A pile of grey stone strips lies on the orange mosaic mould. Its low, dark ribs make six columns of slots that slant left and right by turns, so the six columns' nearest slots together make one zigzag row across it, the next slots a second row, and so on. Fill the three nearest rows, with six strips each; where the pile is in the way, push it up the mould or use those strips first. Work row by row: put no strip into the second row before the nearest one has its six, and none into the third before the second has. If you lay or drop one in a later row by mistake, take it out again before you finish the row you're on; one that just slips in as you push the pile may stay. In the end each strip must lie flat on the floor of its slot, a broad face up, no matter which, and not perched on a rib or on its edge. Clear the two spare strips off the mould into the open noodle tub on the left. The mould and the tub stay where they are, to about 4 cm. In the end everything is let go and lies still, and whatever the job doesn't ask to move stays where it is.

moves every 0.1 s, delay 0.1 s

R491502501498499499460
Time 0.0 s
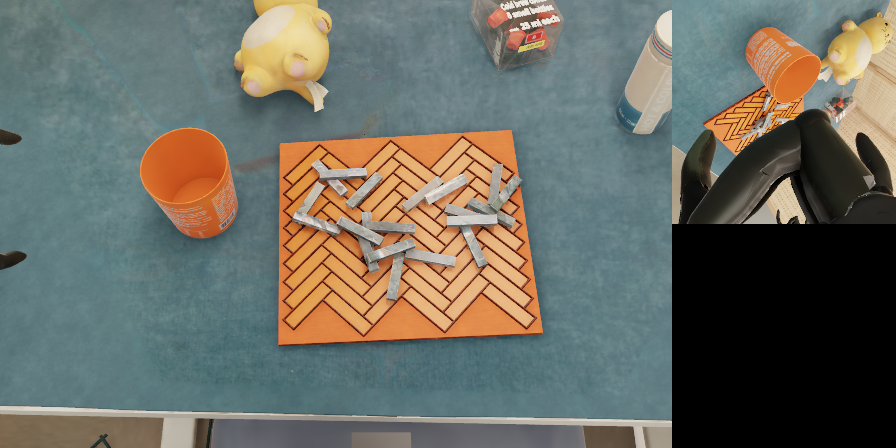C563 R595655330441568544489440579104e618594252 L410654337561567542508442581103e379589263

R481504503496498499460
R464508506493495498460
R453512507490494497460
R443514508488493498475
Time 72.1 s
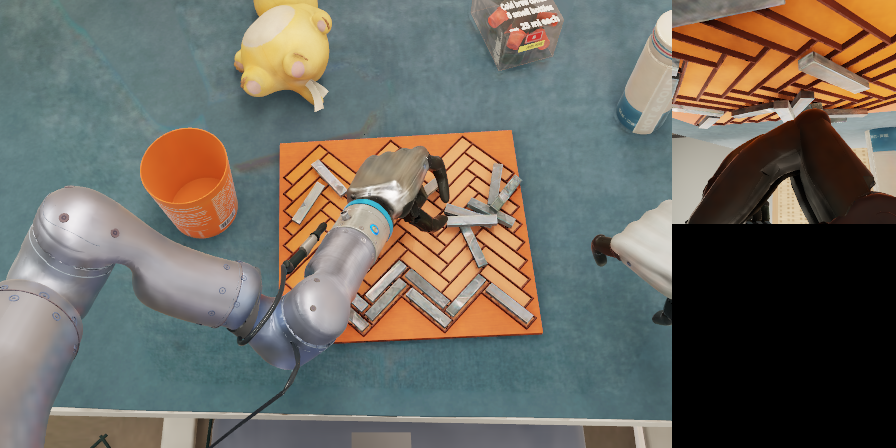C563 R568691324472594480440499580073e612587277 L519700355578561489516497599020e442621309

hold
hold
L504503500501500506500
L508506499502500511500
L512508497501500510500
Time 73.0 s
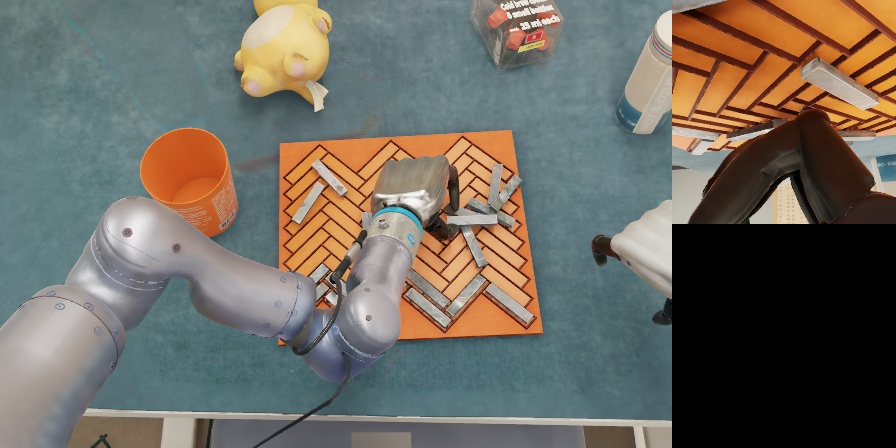C563 R568691324472594480440499580073e612587277 L522705354568573491516497599020e453622308

L501506499e510496501
L501503499501501502492
L500501500500500501492
hold
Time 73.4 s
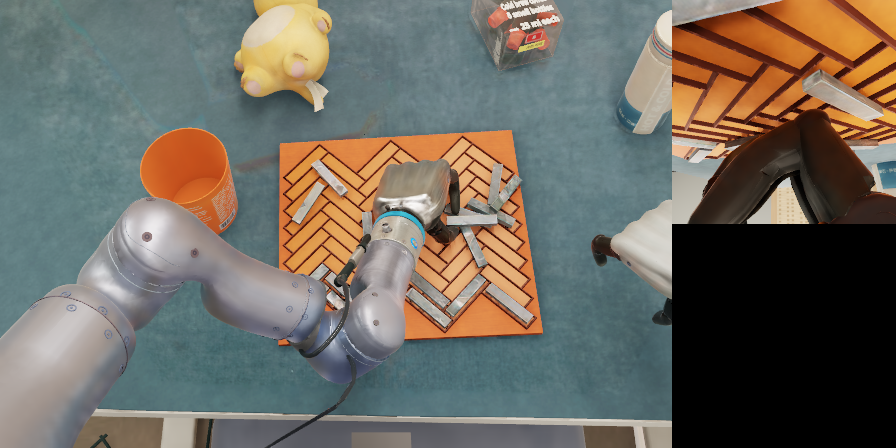C563 R568691324472594480440499580073e612587277 L522707354567574491516497599019e456622307

hold
hold
hold
L500500500500501500485
L500500500500500500485
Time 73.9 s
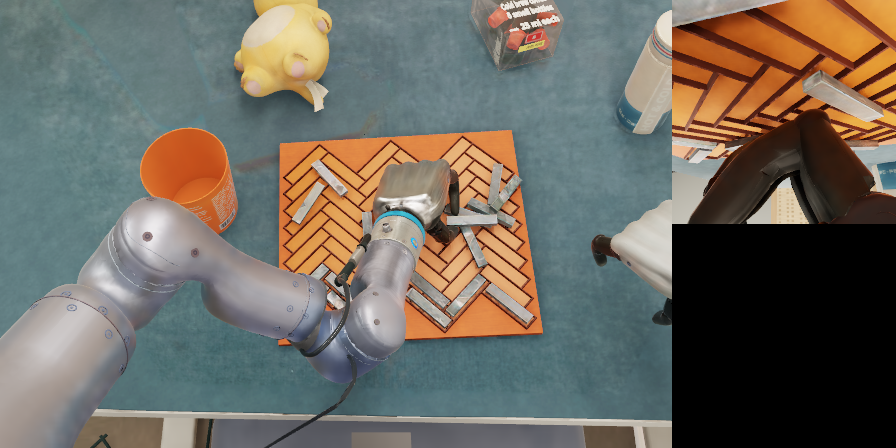C563 R568691324472594480440499580073e612587277 L522707354567574491516497599014e456622307

L500500500500500500493
L500500500500500500493
L500500500500500500493
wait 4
L500490500
L500480500
L492463503499504503493
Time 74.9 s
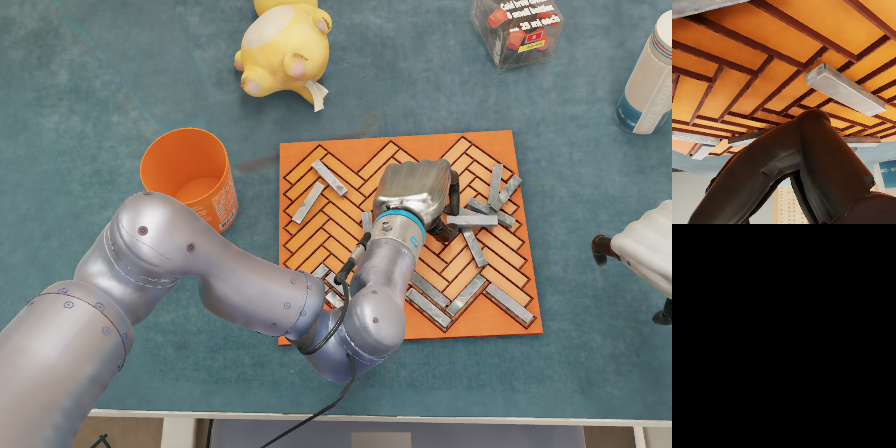C563 R568691324472594480440499580073e612587277 L522705354566574491517497599011e454619309

L485452503498507506493
L469448507496511510493
L459452506493515514493
L449458509493516517493
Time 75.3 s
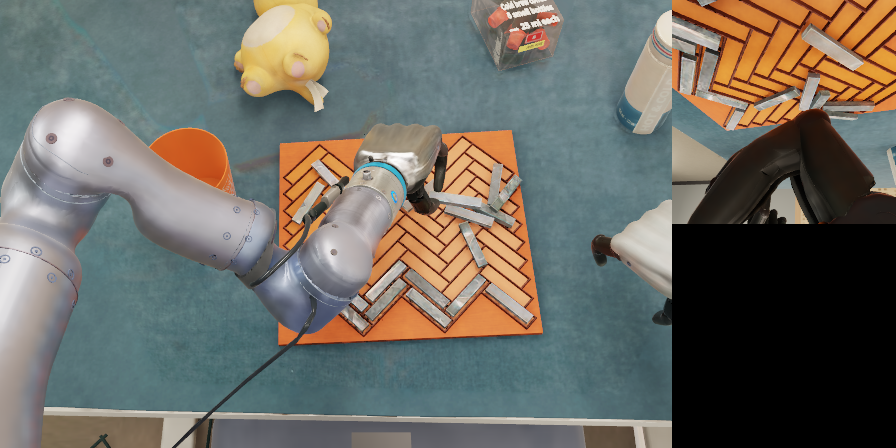C563 R568691324472594480440499580073e612587277 L513688354554581478531506595011e445600317

L446465508494518519493
L442474507495517520493
L441478507496516521493
L440483506498515520493
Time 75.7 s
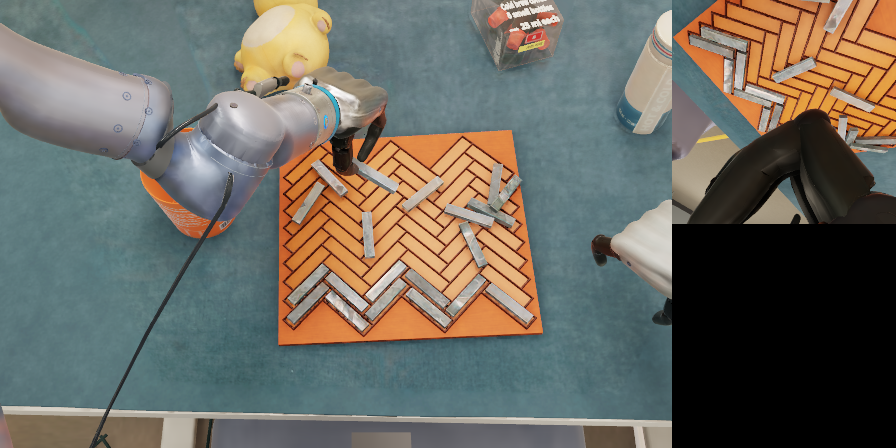C563 R568691324472594480440499580073e612587277 L490676358518590461550525583011e435572316

L440485507500515519493
L437491506502514519493
L438494505504514518493
L437498504506515516493
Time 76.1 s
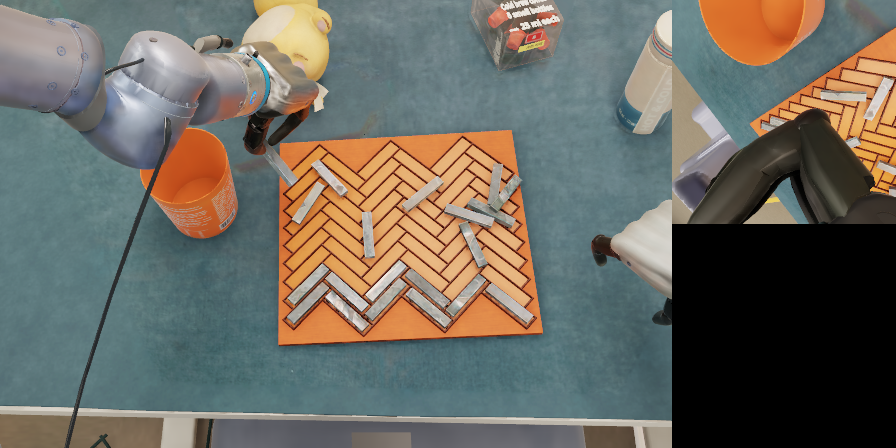C563 R568691324472594480440499580073e612587277 L465671361482592464559539571011e432559311

L437500504506515514493
L443504503507513511493
L451506502507512508493
L470519499504507504493
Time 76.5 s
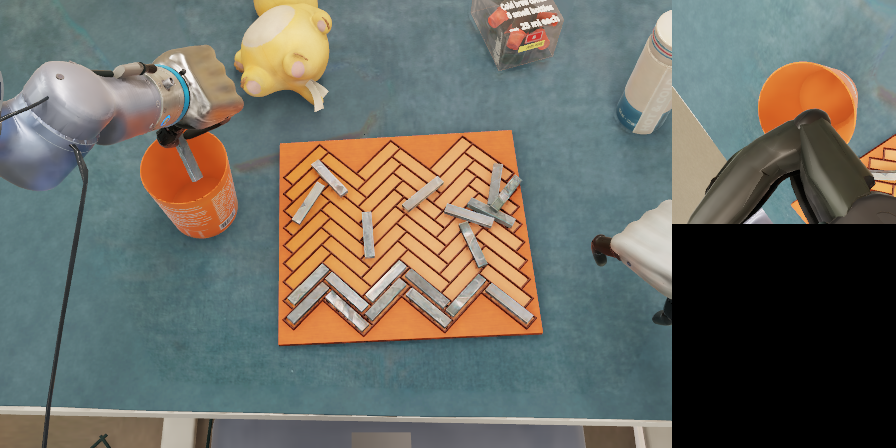C563 R568691324472594480440499580073e612587277 L441671364459589480565544562011e419561308

L486529499502502501493
L499534498
L499532499
L500527500
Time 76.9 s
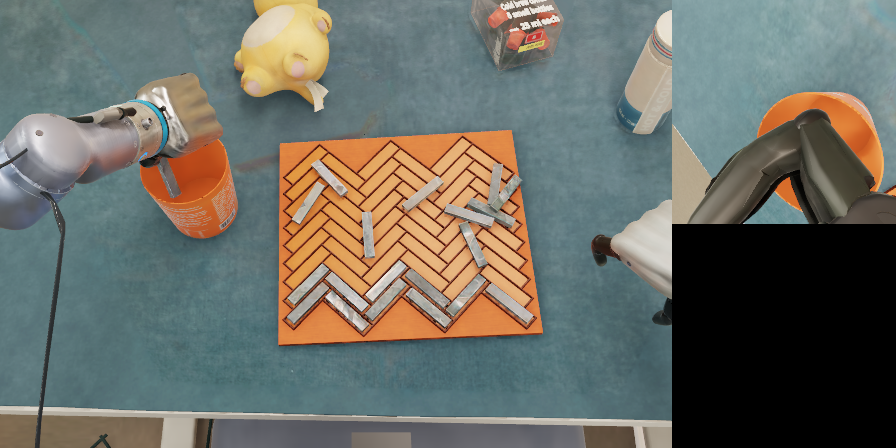C563 R568691324472594480440499580073e612587277 L435682364456589485567543560011e410572308

L500522500
L500516500
L500511500
L500506500e503503503
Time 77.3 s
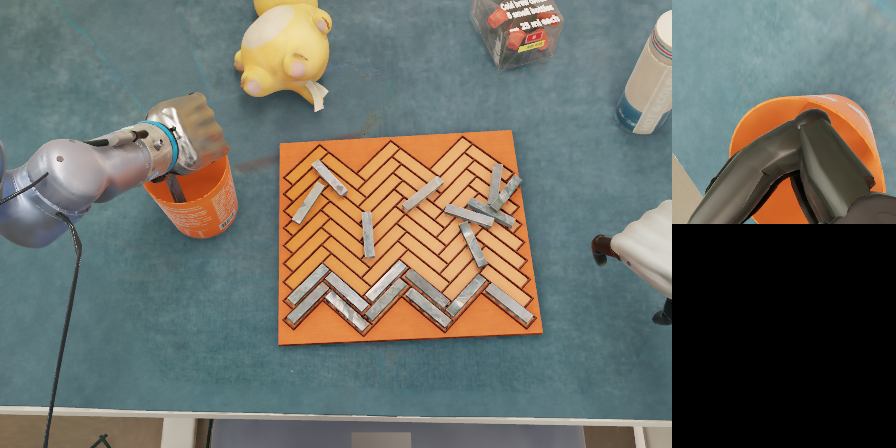C563 R568691324472594480440499580073e612587277 L435690364456589485567543560011e410580310

hold
hold
hold
hold
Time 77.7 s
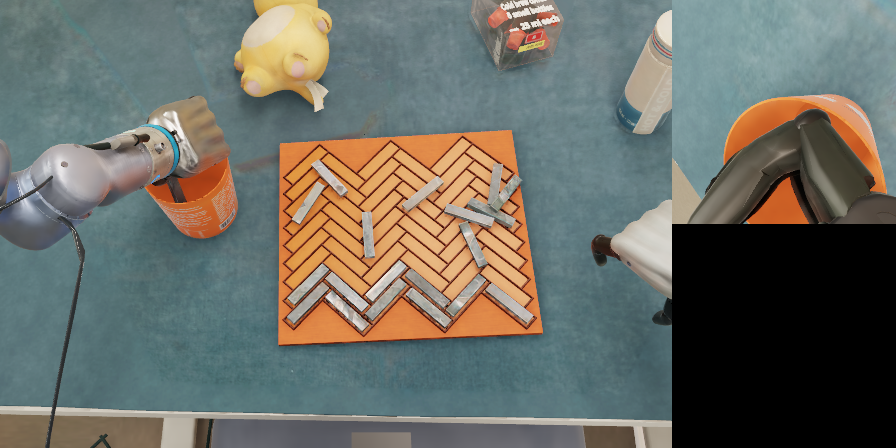C563 R568691324472594480440499580073e612587277 L435691364457589485567543560011e411580310

L500500500500500500515
L500500500500500500515
L500500500500500500509
hold
hold
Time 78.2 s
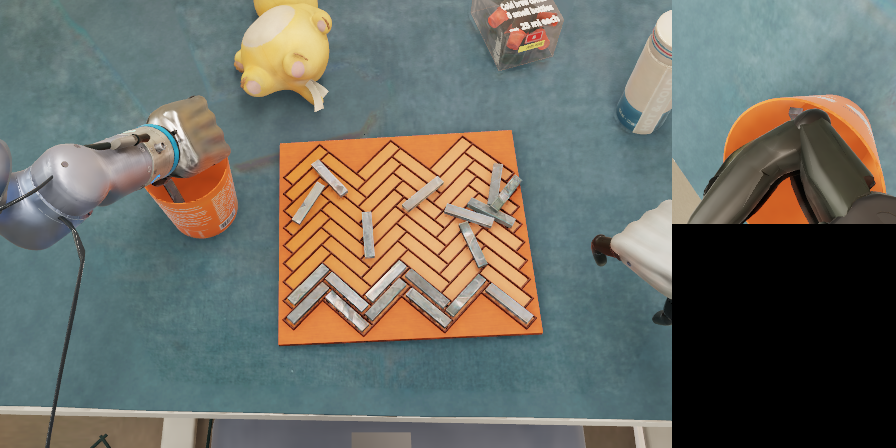C563 R568691324472594480440499580073e612587277 L435691364457589485567543560016e411580310

hold
L500489500
L501479500
L507470501500499498500
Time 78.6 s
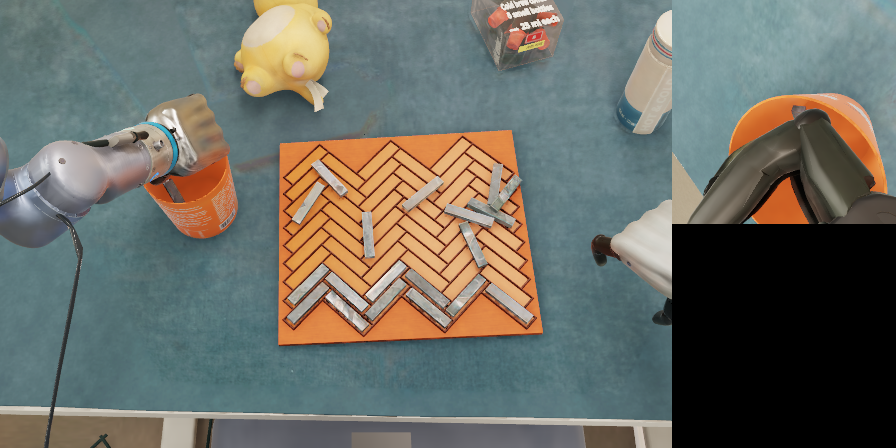C563 R568691324472594480440499580073e612587277 L435689364457589485567543560016e411578310

L513467500499498497500
L535478500499495490507
L554490500499491484507
L564500498498491481505
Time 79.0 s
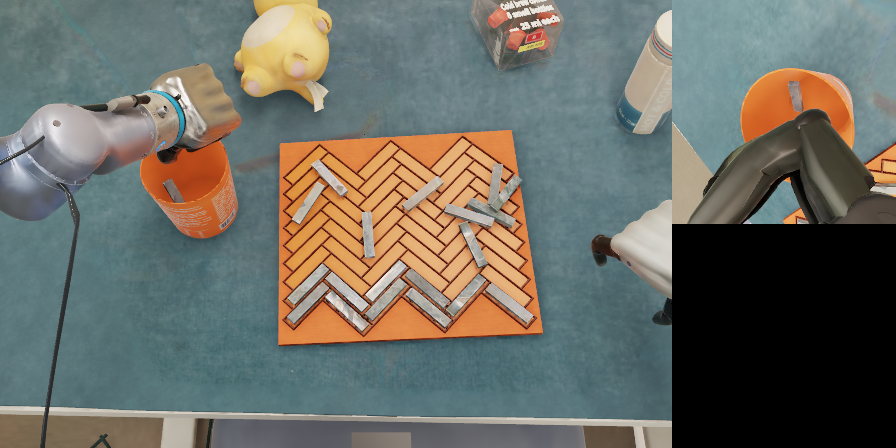C563 R568691324472594480440499580074e612587277 L445679364467592481567537564019e414570310

L565504499499491481500
L564507499499490481500
L564509498498489481500e519527513
L563512498498489481500e521531512
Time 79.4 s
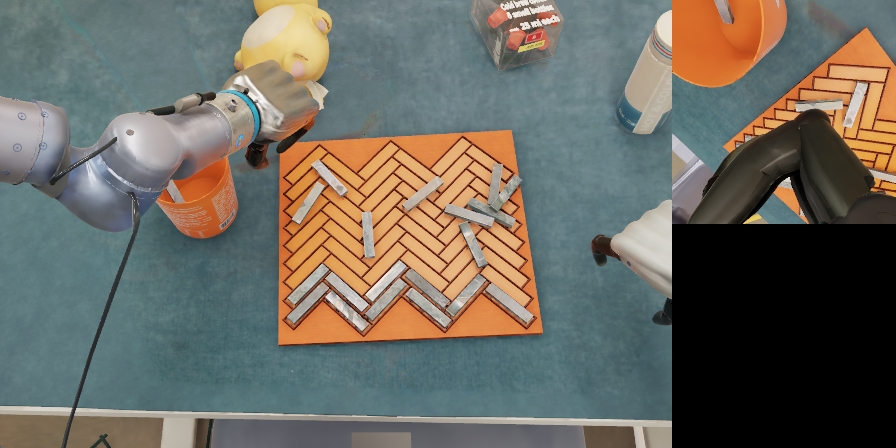C563 R568691324472594480440499580074e612587277 L471680363498597475564520574020e420578314

L564513499499491482500
L563517499498491482500
L562519499498490482500
L555524498498491483500
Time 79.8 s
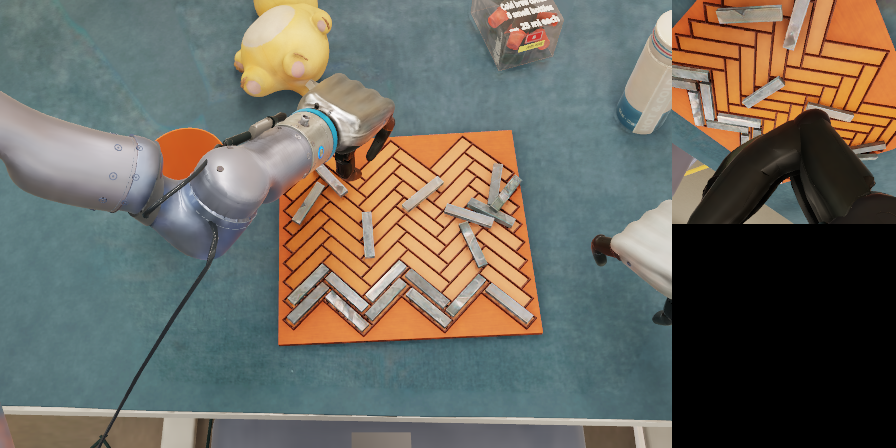C563 R568691324472594480440499580074e612587277 L498686362527593474556507582020e429594317

L551527497499492484500
L537529498499493489500
L528528497499495492500
L514522499499497496500
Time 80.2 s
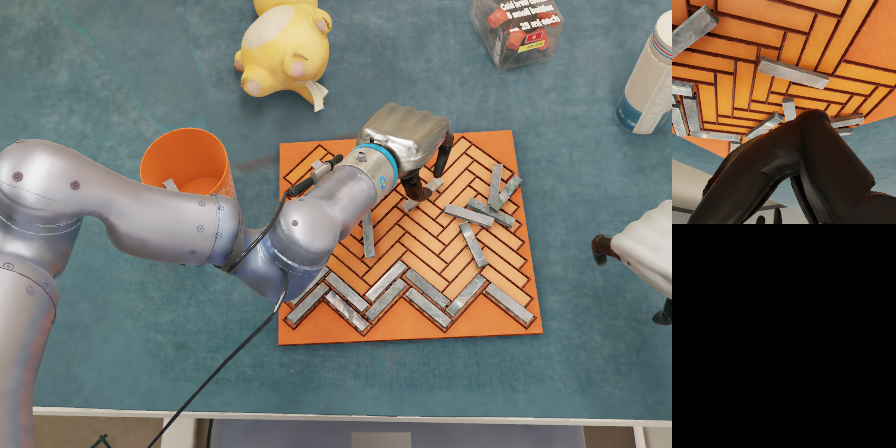C563 R568691324472594480440499580074e612587277 L516696361548585477547498588020e438613314

L506518498
L501509500
L501504499
hold
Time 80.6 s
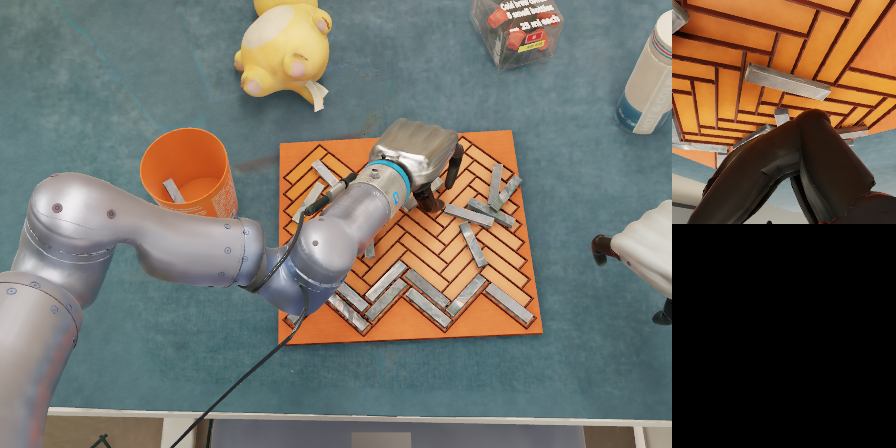C563 R568691324472594480440499580074e612587277 L519702361550584477546497589020e442619311

hold
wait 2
L504504497
L507508495500500499500
L508511495
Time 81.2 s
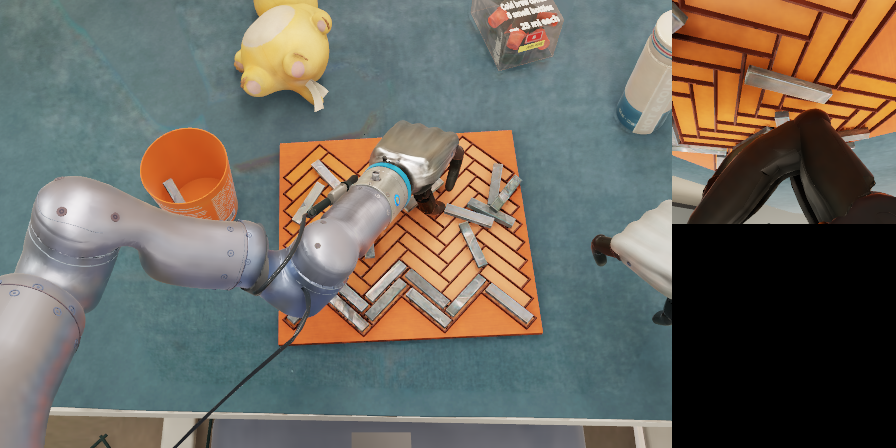C563 R568691324472594480440499580074e612587277 L520703360550583477546497589020e443620310

L506513497
L503512499
L502510499
L500507500e506499501
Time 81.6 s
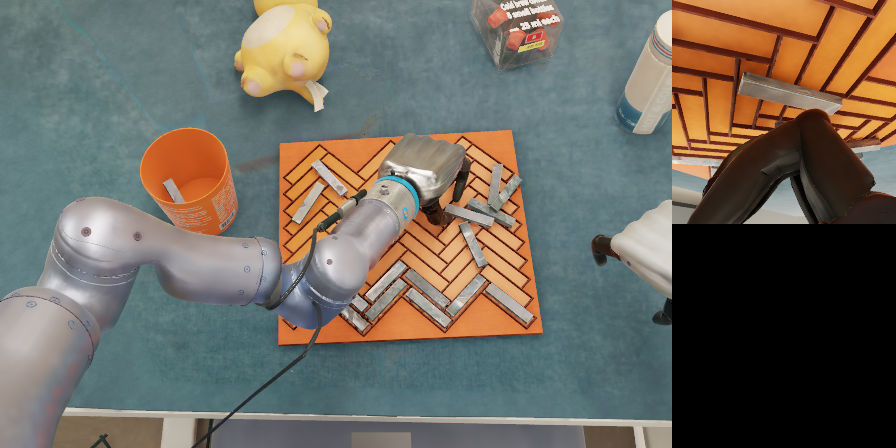C563 R568691324472594480440499580074e612587277 L522708359551583477546497589020e445623308

L500505499e505497502
L500502500500501501492
L500501501500500500492
hold
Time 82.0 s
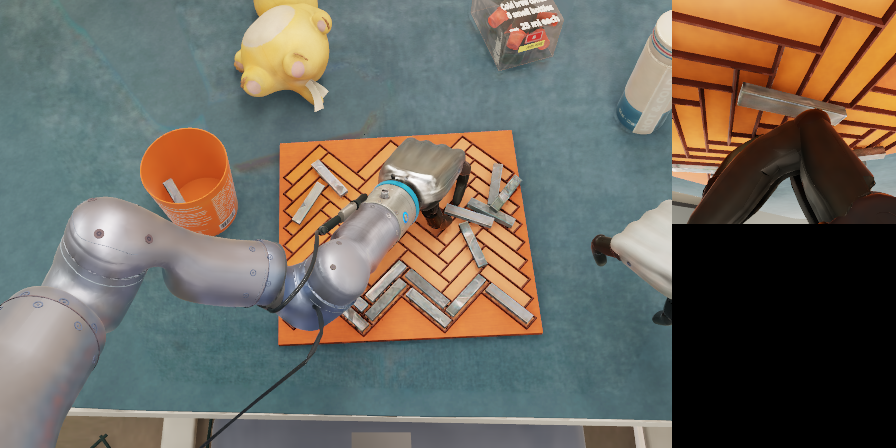C563 R568691324472594480440499580074e612587277 L522710359551583476546497589019e447623308

hold
hold
hold
L500500500500500500485
L500500500500500500485
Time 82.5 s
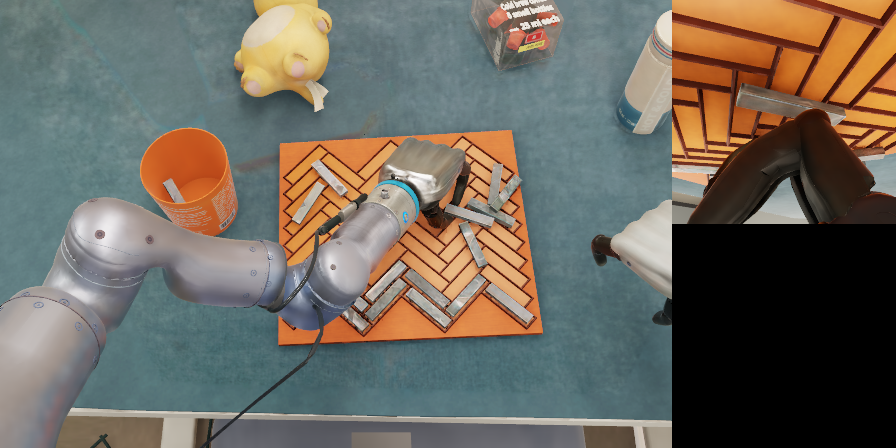C563 R568691324472594480440499580074e612587277 L522710359551583476546497589014e447623308

L500500500500500500493
L500500500500500500493
L500500500500500500493
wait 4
L500489500
L500479500
L493463503501502502493
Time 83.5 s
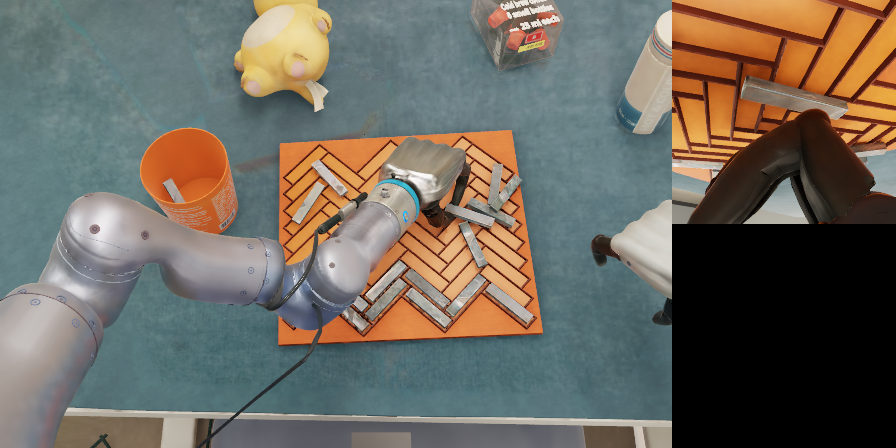C563 R568691324472594480440499580074e612587277 L522707358550583476546498589011e446620310

L486452503501503504493
L471448505503505509493
L460450505505508512493
L450459505505510515493
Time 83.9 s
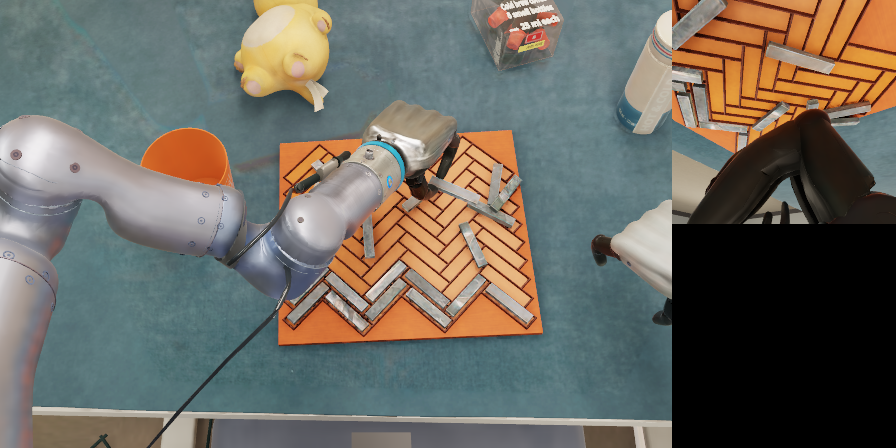C563 R568691324472594480440499580074e612587277 L514689359540588475552500585011e438604316

L445466504505511517493
L442473504506512518493
L440478504506513519493
L437484503506513519493
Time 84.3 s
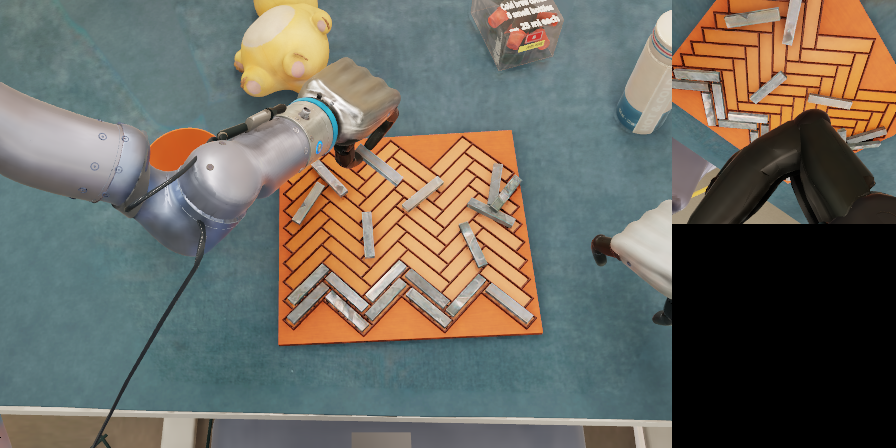C563 R568691324472594480440499580074e612587277 L491676362513597479566507575011e426583316

L436487503506513519493
L435492502505513520493e482469484
L435494503506513520493e483475484
L436497503506513520493
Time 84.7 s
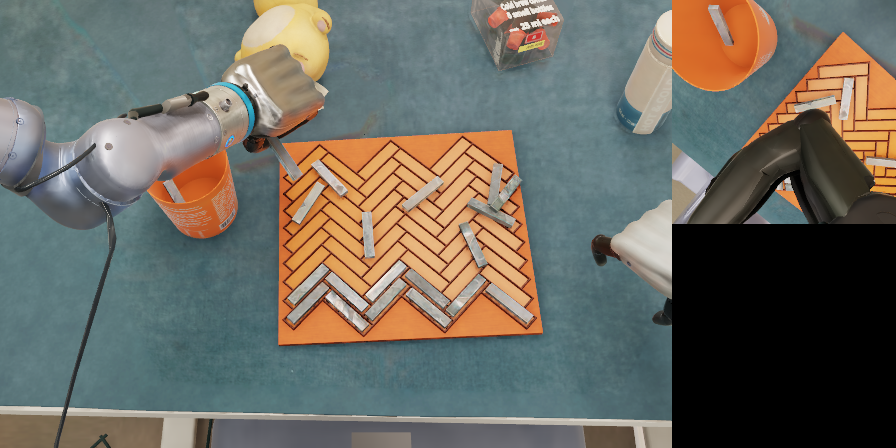C563 R568691324472594480440499580074e612587277 L466672364482598490576520562011e417570311

L437500501505512520493
L443503500505511518493
L449506500504510515493
L467517500502506510493
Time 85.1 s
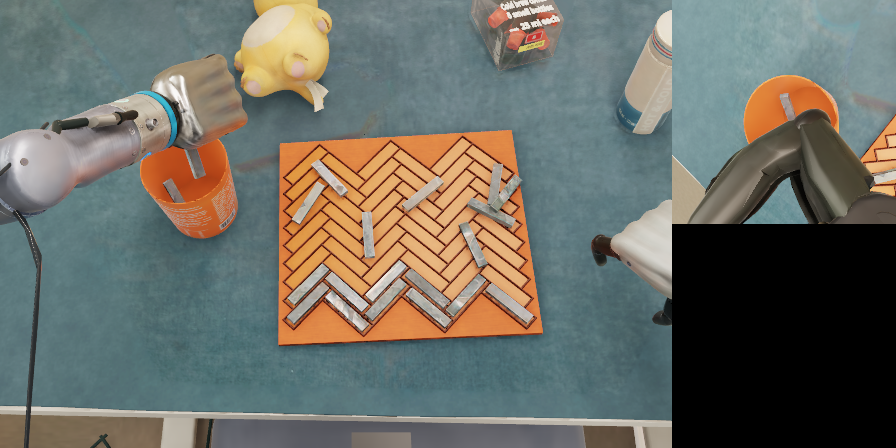C563 R568691324472594480440499580074e612587277 L442672366456590505579536550011e410567306

L482525500501502505493
L496530498
L498531499
L500526499
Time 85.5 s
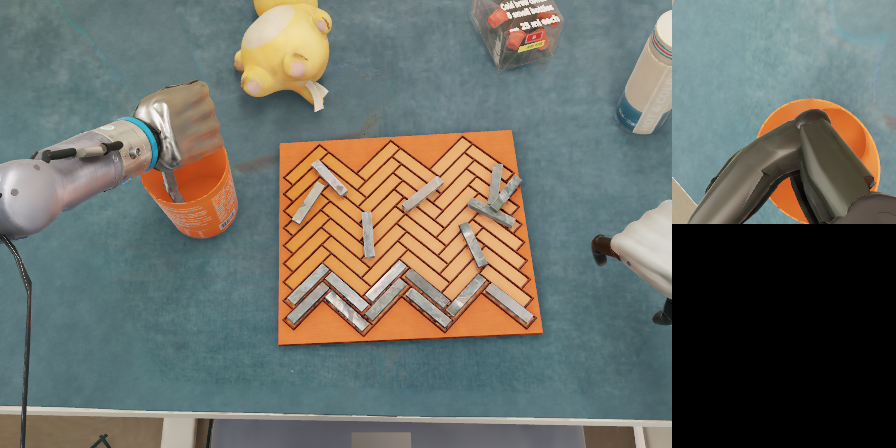C563 R568691324472594480440499580074e612587277 L435681367451587508578540548011e406574306

L500522499
L499515500
L499511500
L499506500
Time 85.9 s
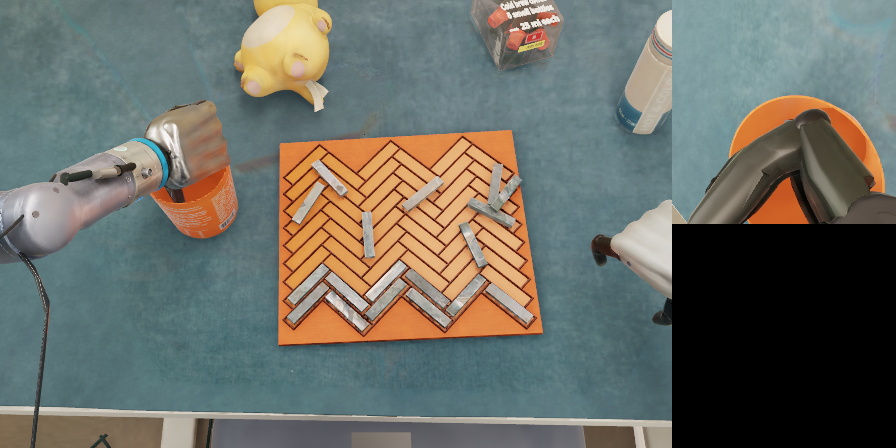C563 R568691324472594480440499580074e612587277 L435689366451587508578540548011e406582307

L500502500
hold
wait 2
L500500500500500500515
L500500500500500500515
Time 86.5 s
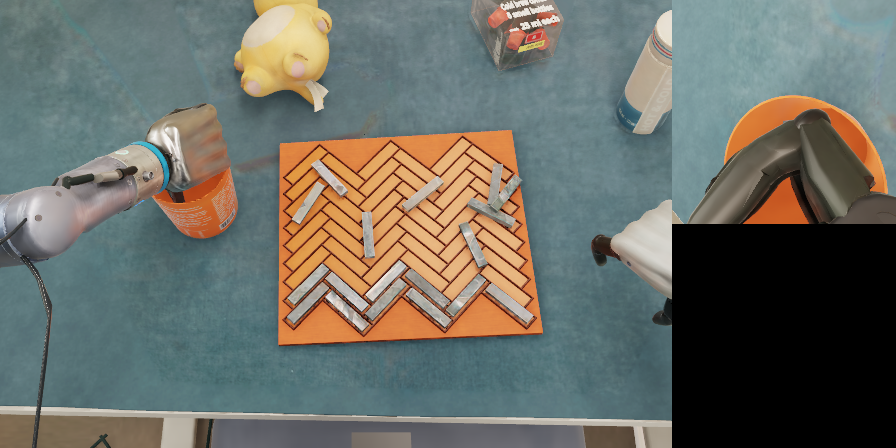C563 R568691324472594480440499580074e612587277 L435690366451587508578540548011e406583307

L500500500500500500509
hold
hold
hold
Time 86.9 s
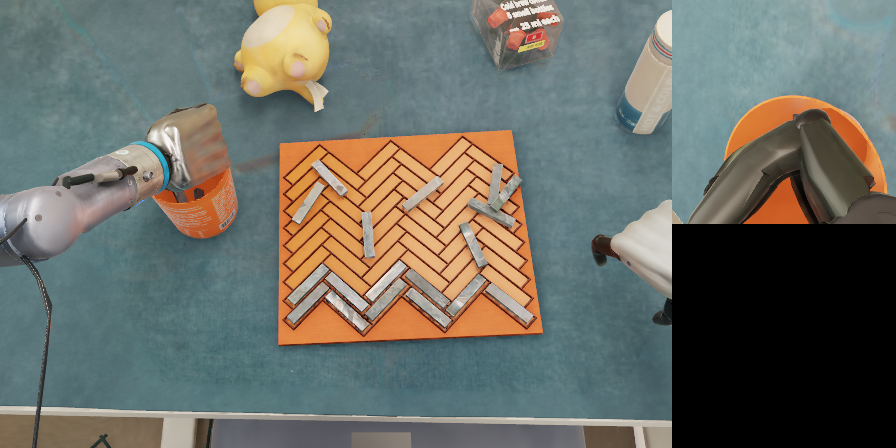C563 R568691324472594480440499580074e612588277 L435690366451587508578540548016e406583307

R492500505500502500500 L500490500
R483501509500504500500 L500480500
R466502516499507503500 L502472498500499498500
R457504521498510504500 L503470494500498497500
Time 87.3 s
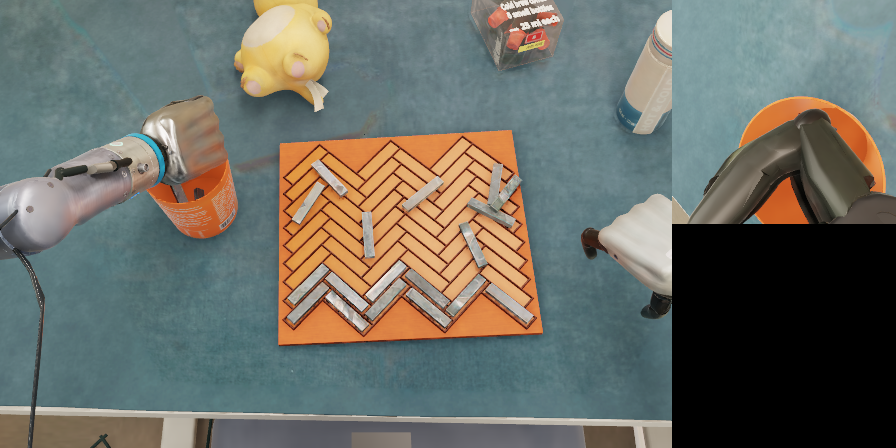C563 R564691327472594481443500582074e610590280 L435685366451587507578540549016e405579306

R448504525498511504500 L507479479498493490500
R444507526497512504500 L511489465496488483500
R446509525498511505500 L511499455495485479500
R451511523498510504500 L512502454495484478500
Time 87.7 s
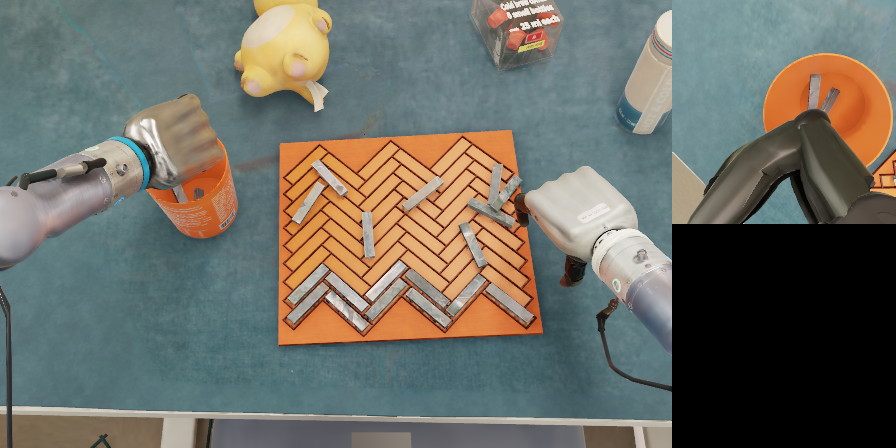C563 R544694339466593484456500590074e600601291 L439678355467595498577528557016e400573300

R463513518498508503500 L512507452494484477500
R469513513499506503500 L512509452495484477500
R482513508499504501500 L512513453495484478500e477531468
R489511503 L513516454494484479500e481534466
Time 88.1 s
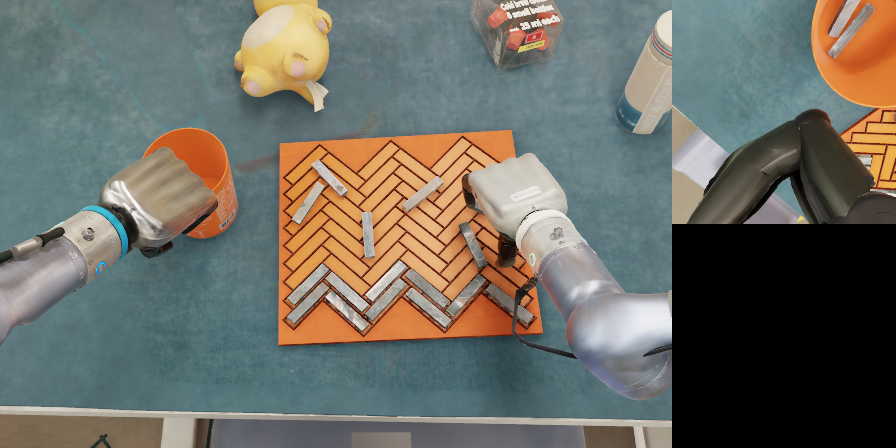C563 R531699346461591486466500594074e587611298 L443681336502599485568509573016e388582288

R496506501 L510519462495488484500
R497502499 L507520470496490487500
L503517484498494492500
L501515491499498497500
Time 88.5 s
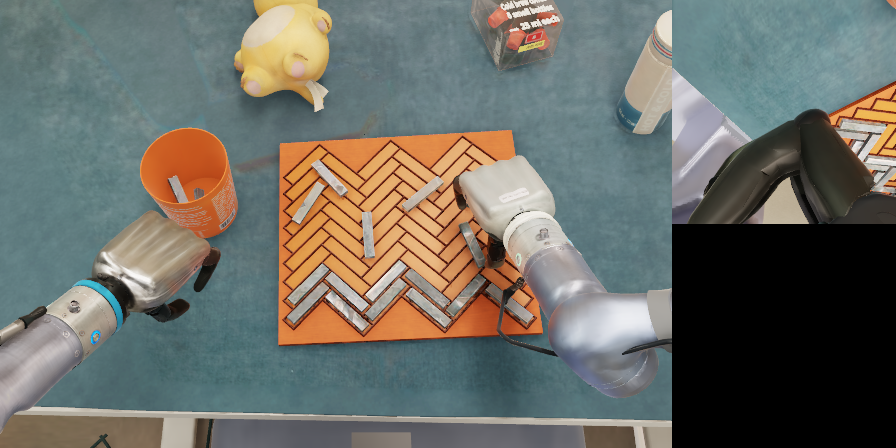C563 R529701347461591486467500594074e585613299 L447687323526595481557501582016e383594277

L501507497
L501503498
hold
hold
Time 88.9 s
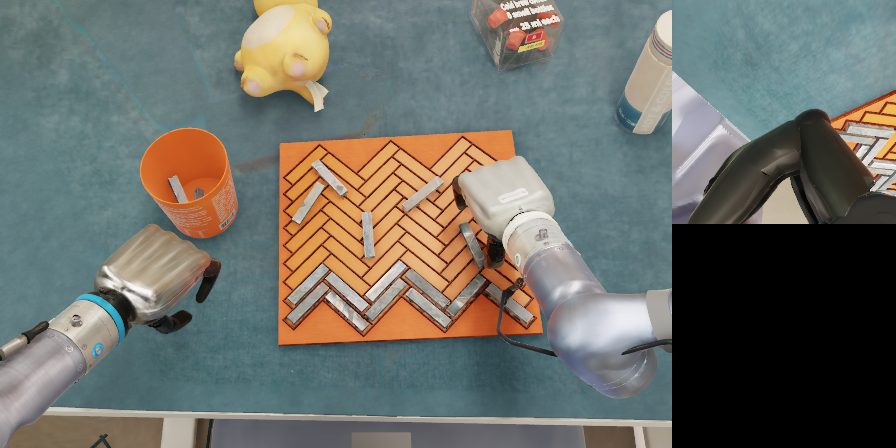C563 R529701347461591486467500594074e584613299 L447691321528594481555500583016e383597275

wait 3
R500506500
R500513500
R501515499
R501513498
R501509499
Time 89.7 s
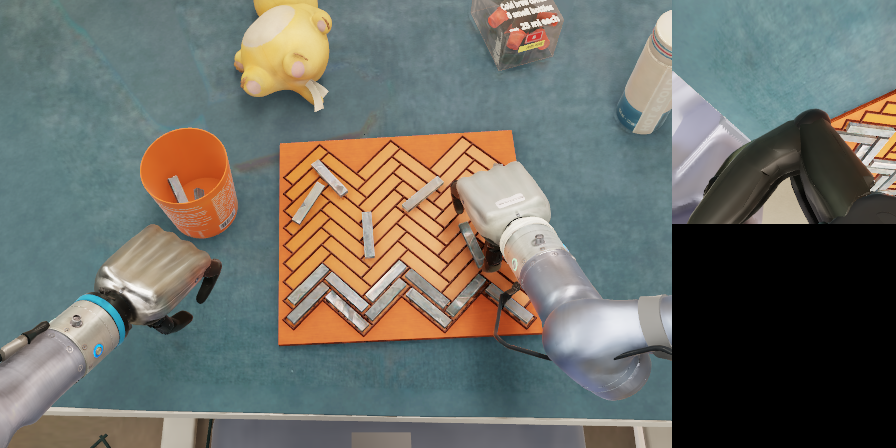C563 R529705348460591486467500594074e583616298 L447691321528594481555500583016e383598275

R501507498
R501504499500501500488
R501502499500501500488
hold
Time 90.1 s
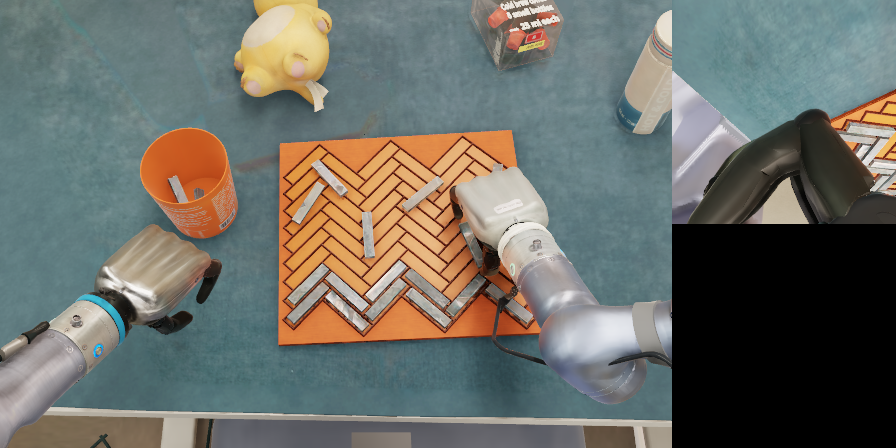C563 R528707347460591486467500594069e583617298 L447691321528594481555500583016e383598275

R502500500
R502500500
hold
R501500500500500500479
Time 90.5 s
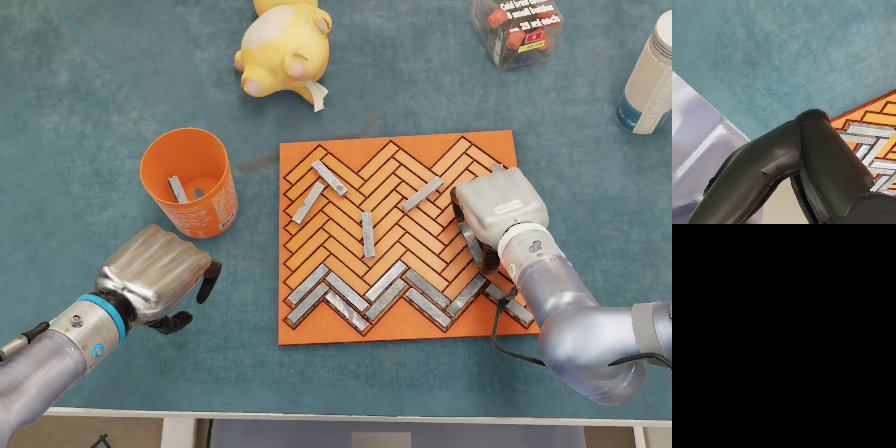C563 R528707347460591487467500595066e583618297 L447691321528594481555500583016e383598275

R501500500500500500479
R500500500500500500486
R500500500500500500486
R500500500500500500486
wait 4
R501492500
R501483499500499500490
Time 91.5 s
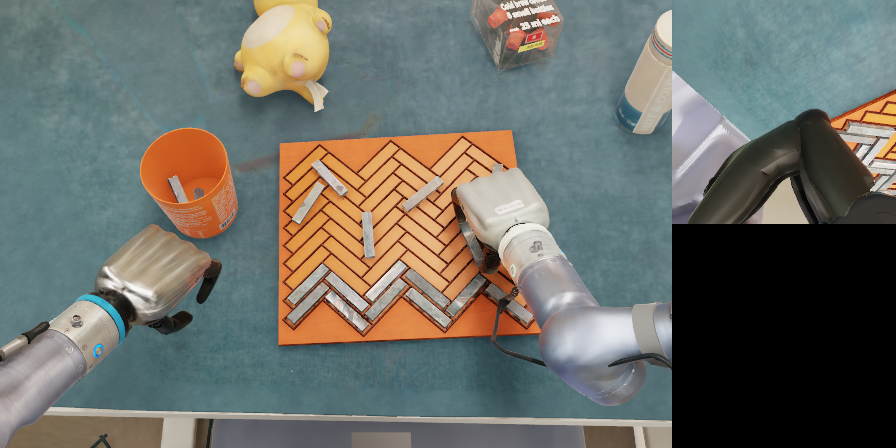C563 R529707347460591486467500595061e583617297 L447691321528594481555500583016e383598275

R506479495501492500490
R511480489501485500490
R518491482500479499490
R520499478500476499490
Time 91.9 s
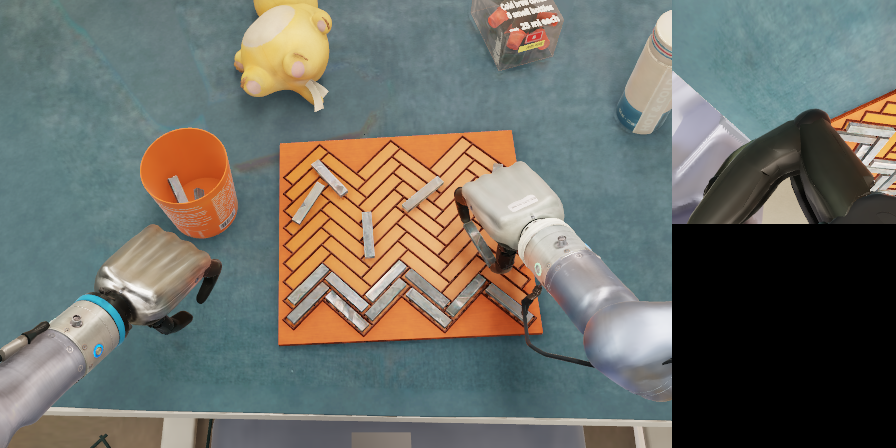C563 R531700343461590481454499589061e591609297 L447691321528594481555500583016e383598275

R519508479500478498490
R516514483501481498490
R510515489501487498490
R508516493500492498490
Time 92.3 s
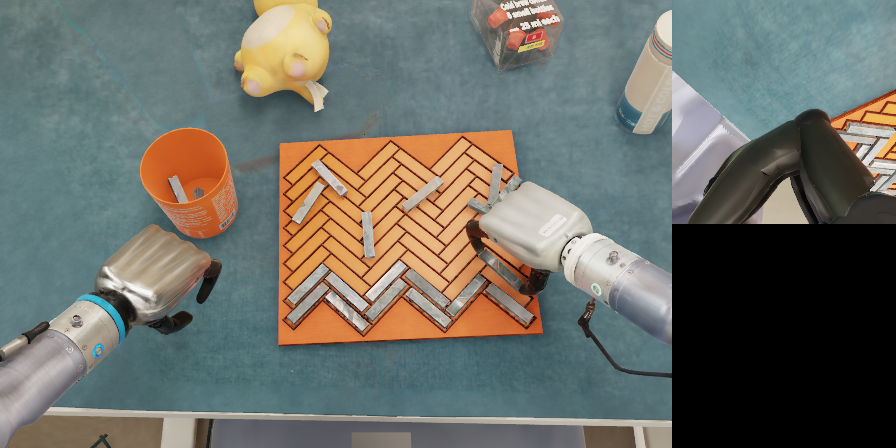C563 R536702336468590471431499573061e599604291 L447691321528594481555500583016e383598275

R502511496500496500490
R501509497
R499505498
R500502499
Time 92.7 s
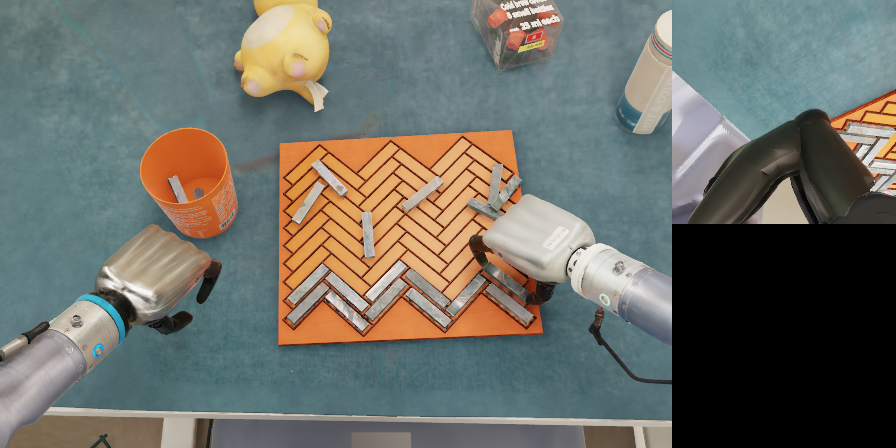C563 R538706334470591470427499569061e600606290 L447691321528594481555500583016e383598275

hold
hold
hold
R500501500500500499521
R500501500500500500521
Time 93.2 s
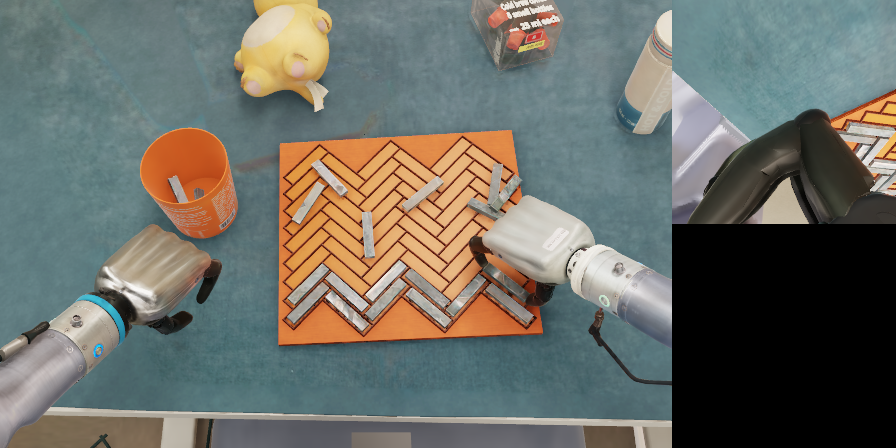C563 R538707334471591470427500569062e600606290 L447691321528594481555500583016e383598275

R499500499499500501510
hold
hold
hold
